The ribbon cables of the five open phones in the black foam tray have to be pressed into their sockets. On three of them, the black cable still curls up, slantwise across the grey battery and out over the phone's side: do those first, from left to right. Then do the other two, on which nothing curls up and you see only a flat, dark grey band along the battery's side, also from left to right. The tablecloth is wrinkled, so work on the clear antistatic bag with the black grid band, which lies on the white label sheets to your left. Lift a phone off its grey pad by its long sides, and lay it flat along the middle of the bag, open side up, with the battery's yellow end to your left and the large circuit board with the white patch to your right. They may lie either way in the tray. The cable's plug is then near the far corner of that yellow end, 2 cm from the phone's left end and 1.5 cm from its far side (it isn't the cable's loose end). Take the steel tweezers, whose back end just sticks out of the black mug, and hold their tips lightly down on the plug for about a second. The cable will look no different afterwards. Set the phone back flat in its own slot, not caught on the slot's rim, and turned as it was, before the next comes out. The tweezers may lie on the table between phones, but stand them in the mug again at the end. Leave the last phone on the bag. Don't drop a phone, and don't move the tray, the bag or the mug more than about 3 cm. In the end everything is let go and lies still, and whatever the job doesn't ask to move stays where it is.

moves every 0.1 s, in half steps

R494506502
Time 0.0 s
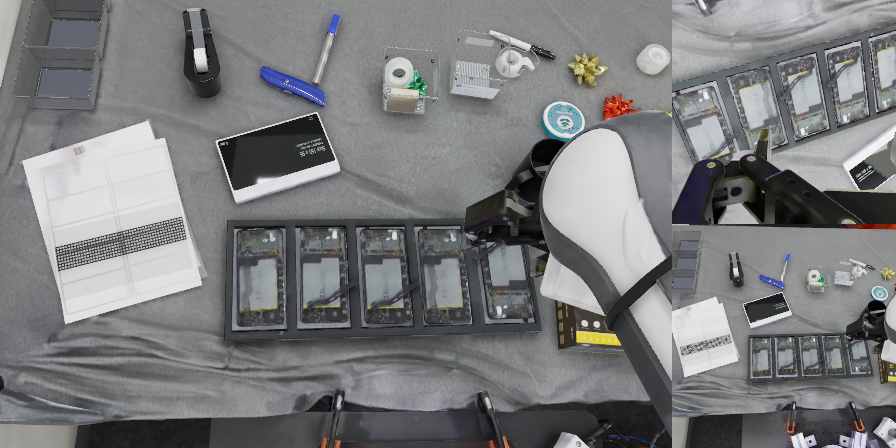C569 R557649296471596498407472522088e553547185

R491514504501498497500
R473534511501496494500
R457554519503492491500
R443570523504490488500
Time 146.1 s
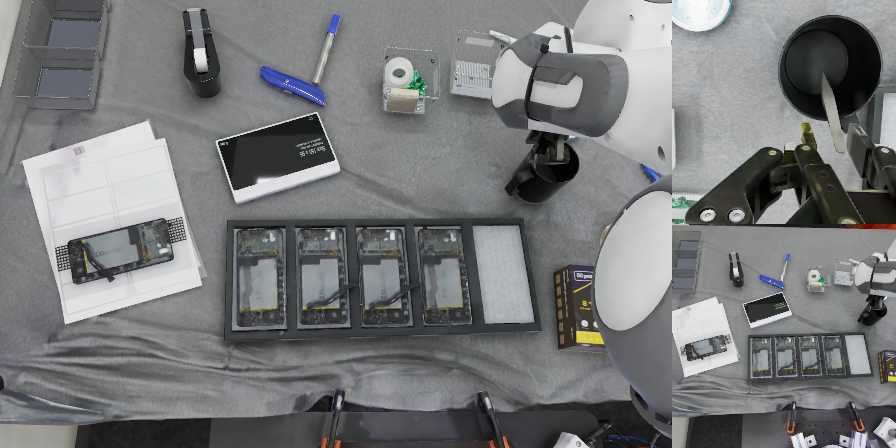C569 R594694355507600499495499400031e565561261

R499496498
R499496498
R499496498
R498496497
R498496497
R498496497
R498496497
R499496496
R499496496500500500468
R499498496500500500468
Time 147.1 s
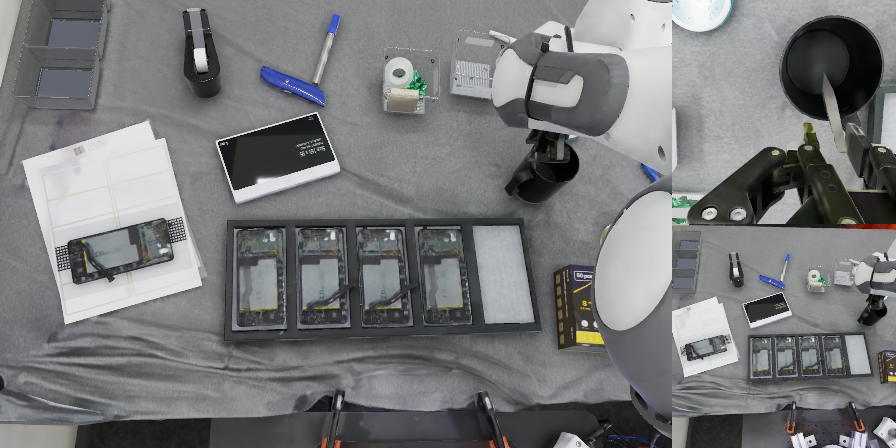C569 R594694355507600499495499400023e565561261

R499498496500500500472
R499498496500500500482
R499500496500500500491
R498502494500500500492
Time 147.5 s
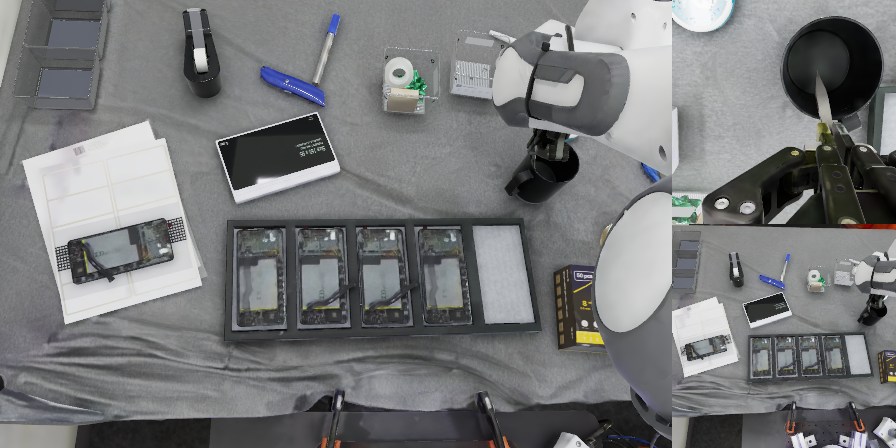C569 R594693355507600499495499400007e565561261

R498502494500500500492
hold
hold
hold
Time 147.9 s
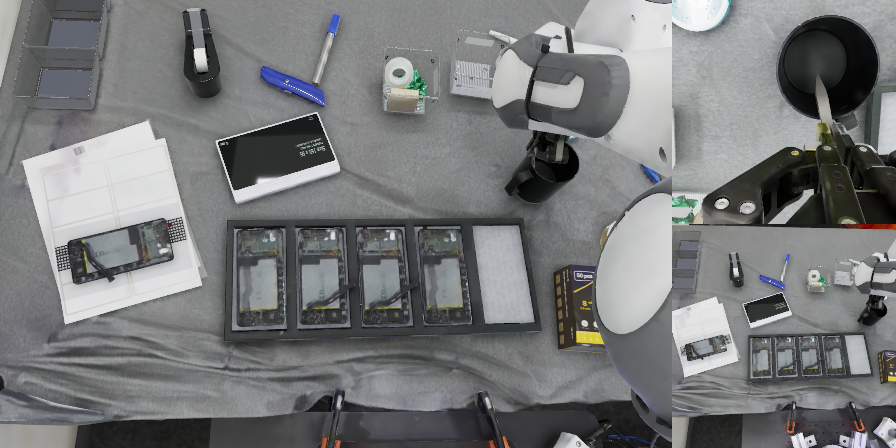C569 R594693354507600499495499400007e565561261

hold
R499492503501500502492
R501484504501500504492
R508456504500500507492
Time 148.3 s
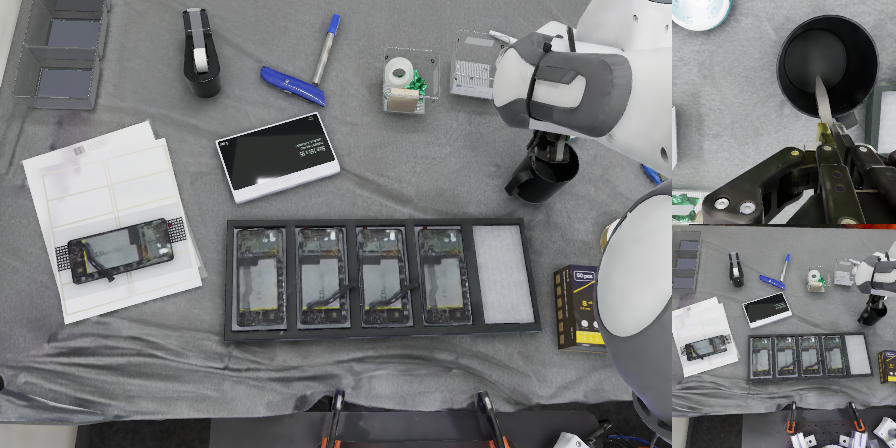C569 R593693354507600499495500400007e565560261

R514430503500500507493
R525396498498500508492
R531370496497498509492
R499386491497498509492
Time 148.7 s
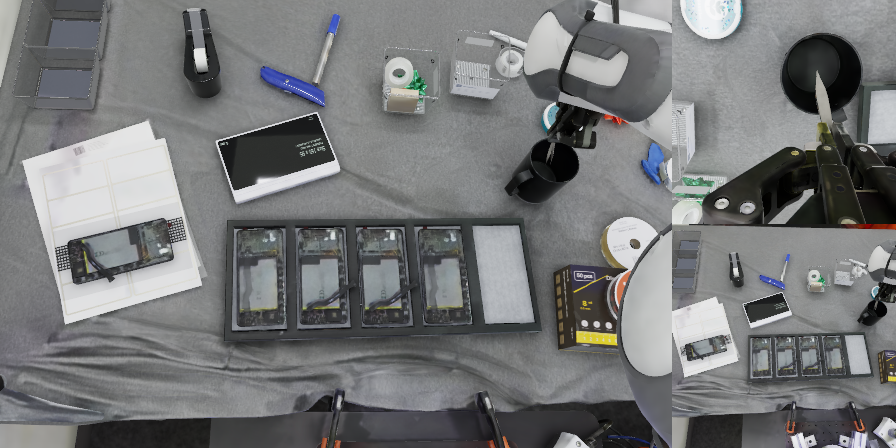C569 R597679355503600501495502400007e565556254

R463412488496498508492
R427446484494498506492
R406470481493498504492
R400480476493502504492
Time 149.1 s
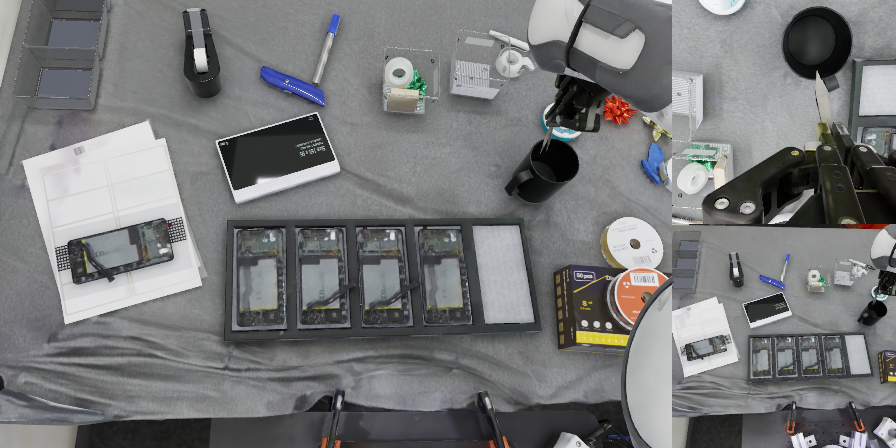C569 R591669354500600502497502400007e562552249

R397484472494504502492
R399484471494504502492
R402484472494506502492
R402488472497506502492
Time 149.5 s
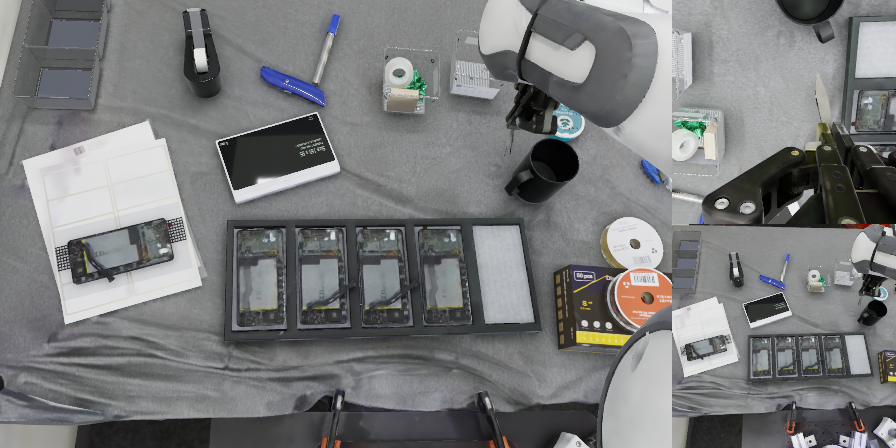C569 R574668351499600501498501400007e557549245

R402494472497506502493
R403498473496506501492
R402500476497506499492
R403500481
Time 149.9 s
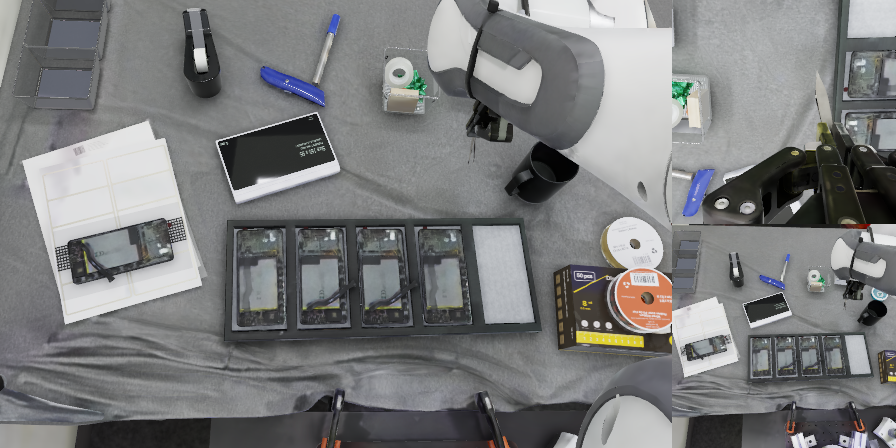C569 R559668347498600499498499400007e553548242

R402500483500506500493
R403500485
R403500485501506502493
R405500487
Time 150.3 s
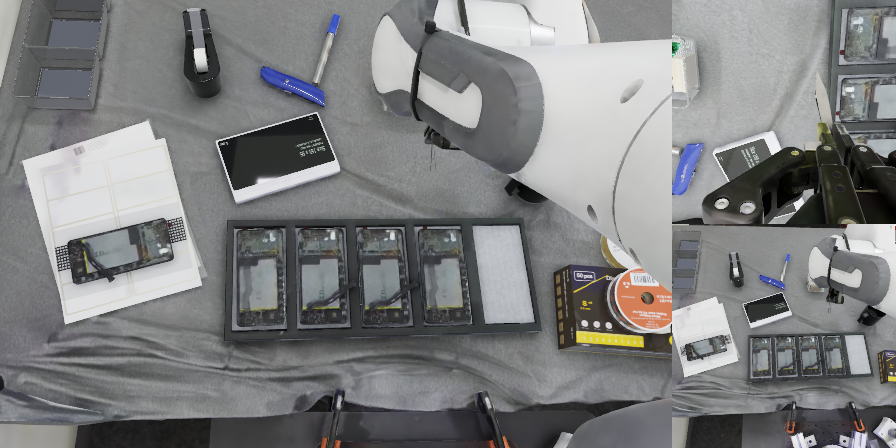C569 R545668344497600499498499400007e550547239

R405500487
R403500488
R403502488501506502493
R402502486
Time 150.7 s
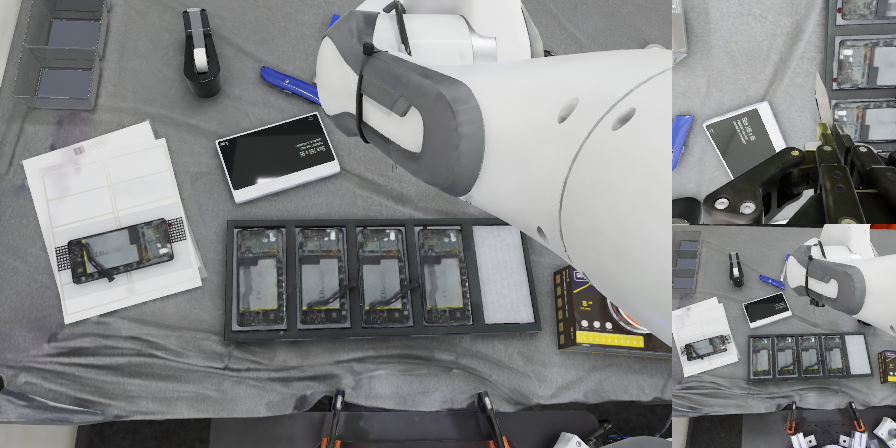C569 R530669342496600499498499400007e547546238

R403502488
R403500488
R401500489501506502493
R401502489
